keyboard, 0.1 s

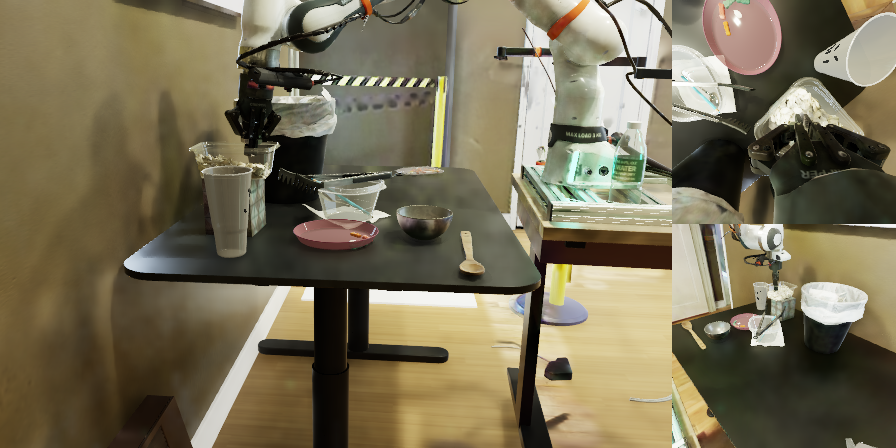R -188 198 1331, -12 99 -3, -78 -11 -62, 10. Camera 388, 0 27 96, 100 0 0

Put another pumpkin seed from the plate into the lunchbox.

> f3 q1 x10
